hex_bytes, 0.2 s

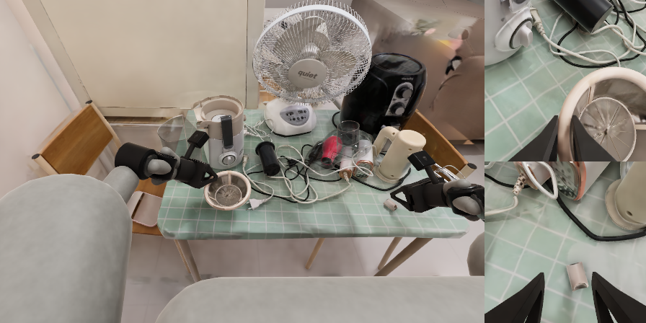R 447 548 404, -21 77 60, 94 0 34, 41. L -84 525 446, 61 70 38, 73 -32 -60, 12. Base. Camera 632, 0 72 70, 100 0 0

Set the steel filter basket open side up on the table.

8008008008008008008D17BF7B185F8247C6824FFF800800800
